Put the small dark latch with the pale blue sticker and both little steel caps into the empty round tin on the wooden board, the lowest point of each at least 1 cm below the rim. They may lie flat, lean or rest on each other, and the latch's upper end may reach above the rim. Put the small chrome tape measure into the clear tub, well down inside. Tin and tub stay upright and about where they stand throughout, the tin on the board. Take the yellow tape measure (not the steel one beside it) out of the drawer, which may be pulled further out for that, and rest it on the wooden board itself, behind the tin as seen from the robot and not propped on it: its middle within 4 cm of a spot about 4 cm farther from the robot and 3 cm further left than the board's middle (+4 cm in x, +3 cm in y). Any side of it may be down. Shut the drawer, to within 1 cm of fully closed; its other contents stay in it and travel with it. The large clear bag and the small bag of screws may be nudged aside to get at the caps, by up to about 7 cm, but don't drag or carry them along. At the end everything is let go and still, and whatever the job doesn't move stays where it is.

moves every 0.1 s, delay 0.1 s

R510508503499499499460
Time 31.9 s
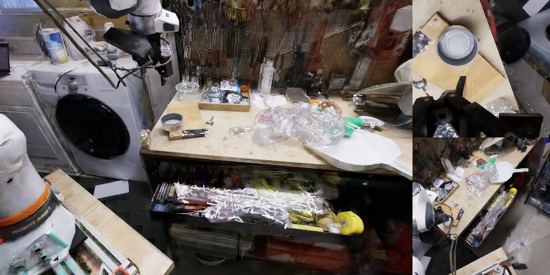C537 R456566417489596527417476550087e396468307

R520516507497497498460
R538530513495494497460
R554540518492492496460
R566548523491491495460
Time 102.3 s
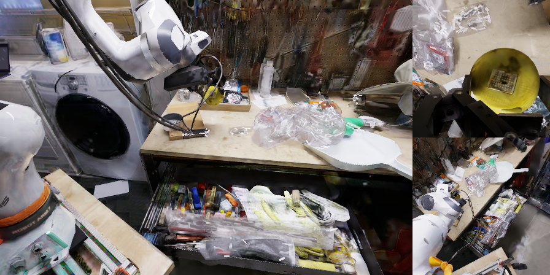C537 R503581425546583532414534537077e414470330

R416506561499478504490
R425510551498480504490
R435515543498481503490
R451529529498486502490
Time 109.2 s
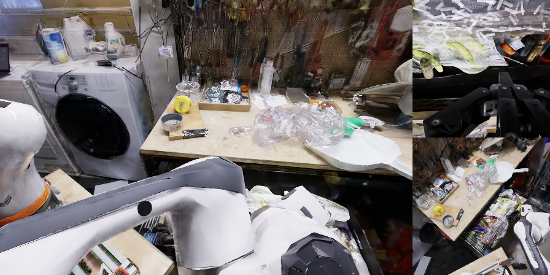C537 R533622319506575565401494516000e423535243

R544565433505509503500
R544568437505510503500e533543509
R543570441504510503500e537540514
R538571461501507502500
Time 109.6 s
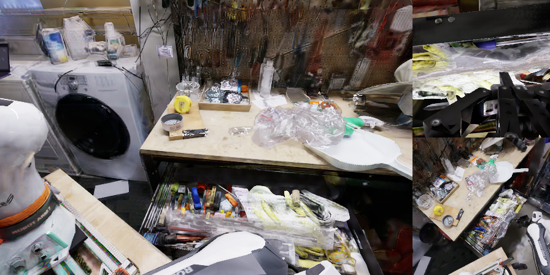C537 R541640304509570571403489522000e427548243

R534570480498505501500
R529558494497503501500
R526546499496503500500e537510520
R523530491495504499500e528499515
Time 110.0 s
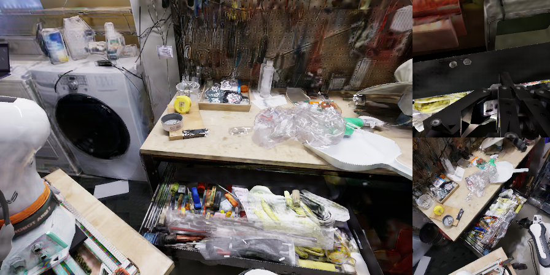C537 R545657307507567574404485522000e434558247

R521517481493504499500
R519507474492504498500
R518503471492504498500
R516503471492504498500
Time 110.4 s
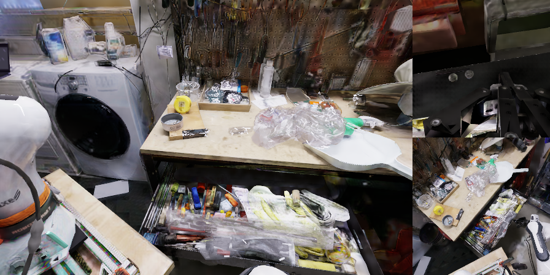C537 R546661309507566575404485522000e438560249

R515503473492504499500
R512503477493503499500
R507502485494501500500
R504501493496500500500
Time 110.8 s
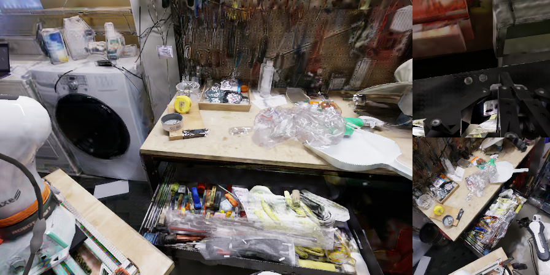C537 R550661303511569571404488527000e439558249

R501501499
R499502501
R498502501
R497502501
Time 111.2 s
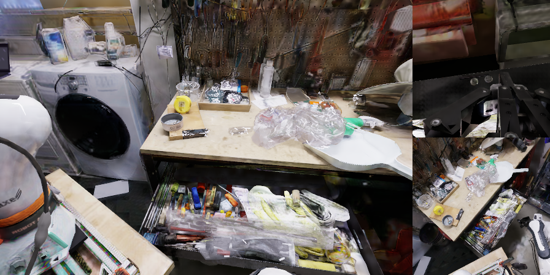C537 R551661302510571569404489526000e441556250

hold
hold
R500498502
R500498502
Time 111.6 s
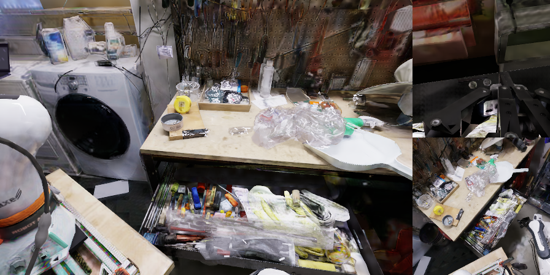C537 R550662302510571569404488526000e441556250

R500498502
R500498502
R500498502
R500498502
R500498502
R500498503
R500499502
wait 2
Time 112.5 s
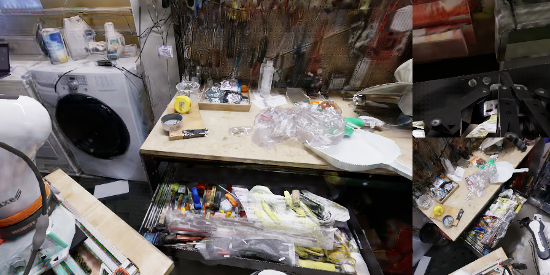C537 R550661302511570570404488526000e440557250

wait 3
R501500507
R503501514
R504501521
R504502524e515489508
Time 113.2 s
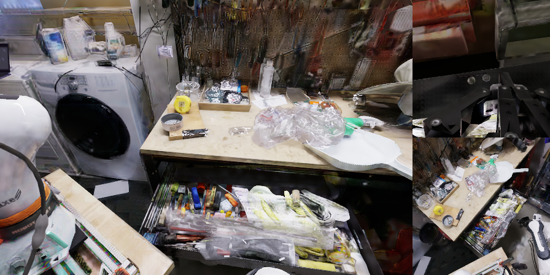C537 R550661305511570571404489526000e440557250

R506503527e518487511
R506503529
R506503540497499502500
R507501557498498502500
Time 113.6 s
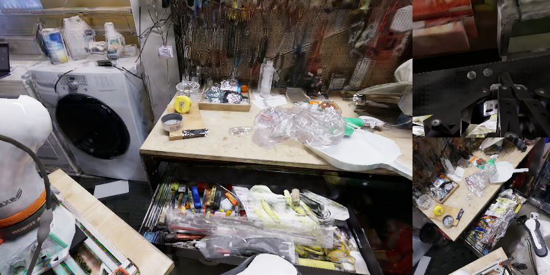C537 R552661310513569571404490528000e442557251

R508501572498498503500
R510500582499498503500e540484530
R511500587499498502500e543485534
R511500587498499502500
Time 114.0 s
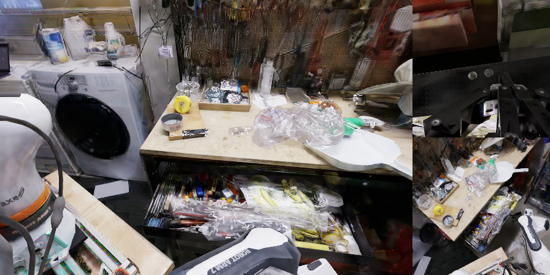C537 R555661327513569571404489527000e449556256

R510500583497499502500
R510500577497499502500
R509500572497499502500
R508500568497499502500
